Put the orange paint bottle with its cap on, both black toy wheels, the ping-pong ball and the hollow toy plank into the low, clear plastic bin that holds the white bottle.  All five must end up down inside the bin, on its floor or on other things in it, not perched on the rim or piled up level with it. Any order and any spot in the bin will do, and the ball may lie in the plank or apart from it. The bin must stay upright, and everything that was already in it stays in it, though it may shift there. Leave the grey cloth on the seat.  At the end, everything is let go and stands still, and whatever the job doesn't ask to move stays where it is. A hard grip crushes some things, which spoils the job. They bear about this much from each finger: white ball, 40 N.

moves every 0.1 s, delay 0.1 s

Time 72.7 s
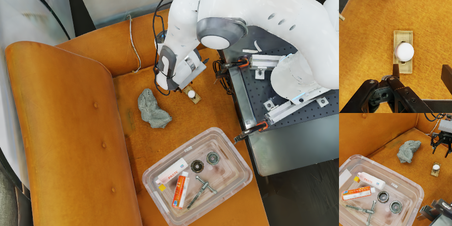C578 R521850355527593474426503433059e533680357

R500514519
R500514518
R501512515
R501510513
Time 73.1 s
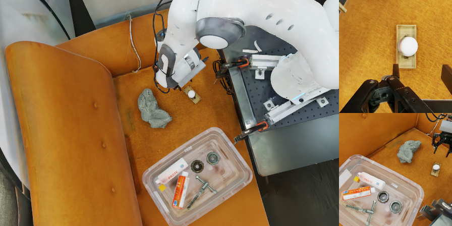C578 R520852357527593475425503433059e533682358

R501509511
R502508510
R502508509
R502507509
R502507508
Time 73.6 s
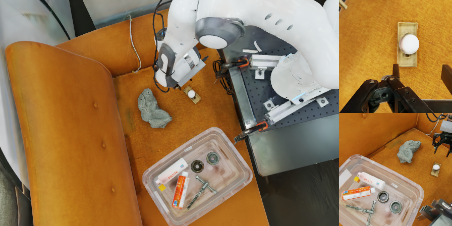C578 R520853358526593475425503434059e533683358

R501505506
R500503503
hold
hold
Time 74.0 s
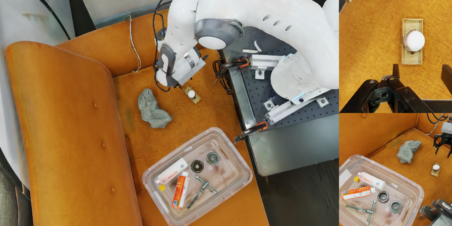C578 R521855360527593476426504433059e533685359

hold
hold
hold
hold
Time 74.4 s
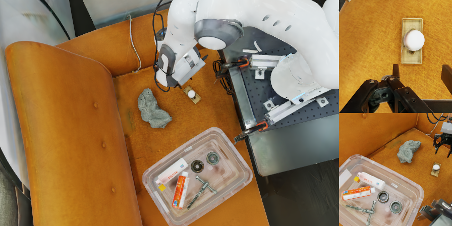C578 R520855360527593476426504433059e533685358

hold
hold
hold
hold
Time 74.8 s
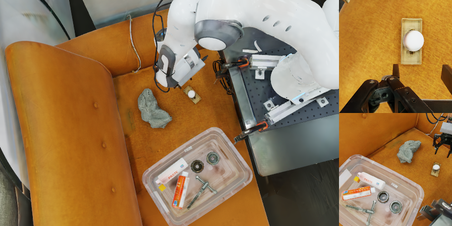C578 R520855360527593476426505433059e533685358

R504506498
R508514496
R511525493
R513533490
R510533489
R506532489
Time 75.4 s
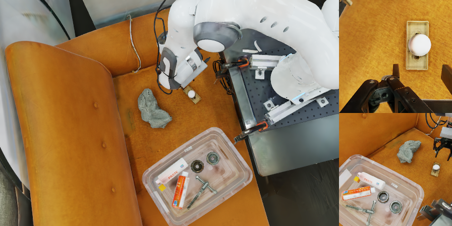C578 R524859359529593477426506433059e532688358

R502528491
R500524492
R498521492499501503500
R498518493499501503500
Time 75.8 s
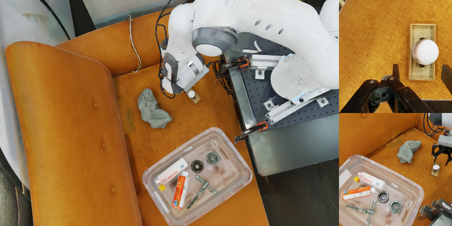C578 R527866358529593478427507432059e532695358

R499517492498501502500
R498513493498501502500
R498513494498501502500
R498513494498501502500
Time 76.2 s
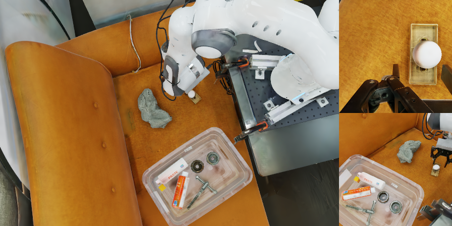C578 R527869357529593478427507432059e532698358

R498511494498501502500
R498510494498501502500
R498508494498501502500
R497507494498501502500
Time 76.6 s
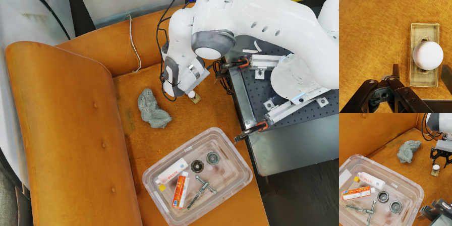C578 R527871357529593478427507432059e532699358

R497506495498501502500
R497505495498501502500
R498504496498501502460
R499503498498501501460
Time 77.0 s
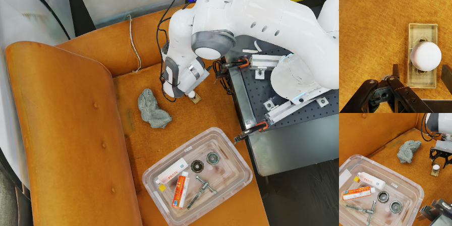C578 R527871356528593478426506433058e532700358

R499501499499500501460
R499500500499500501460
R499499500500500501462
R499500500500500500462
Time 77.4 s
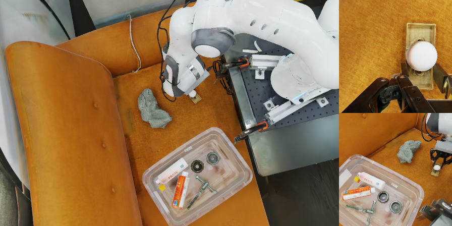C578 R527872356527593476426505433039e532701359

R499500500500499500462
R499500500
R499500500
R499500500
R499500500
R499500500
R499500500
R499500500
R499500500
R497489501
R494478503
R492455500
R491434496
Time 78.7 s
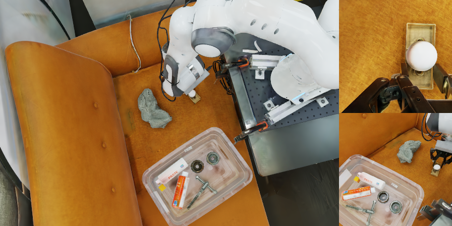C578 R526871356526594476426504433039e532699359

R498418484500497499490
R504430482500497498490
R511427473500495497490
R518430464500492496490
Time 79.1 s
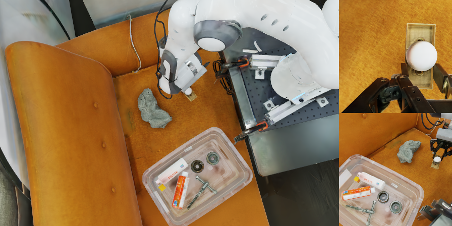C578 R520856354524594477427502431039e533686357

R521429456500490496490
R523432452501488496490
R524436450501487496490
R525443452502487497490
